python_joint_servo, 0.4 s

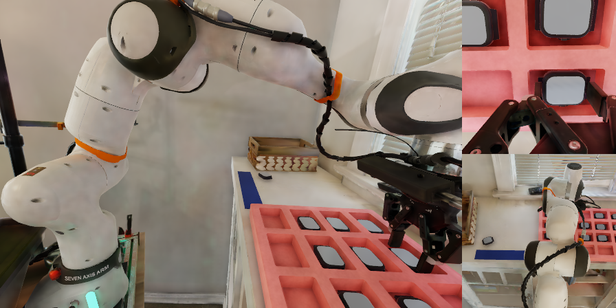R joints -22 24 -10 -87 4 111 -11, 587 -344 37, 0 0 -100, 38 92 0, 55. Camera 150 -474 286, 39 89 -26, 92 -38 7
arm.servo_j([-0.384, 0.419, -0.179, -1.511, 0.073, 1.939, -0.189])
arm.gripper.move(0.055)

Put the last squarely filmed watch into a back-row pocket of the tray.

arm.servo_j([-0.382, 0.409, -0.180, -1.467, 0.069, 1.884, -0.188])
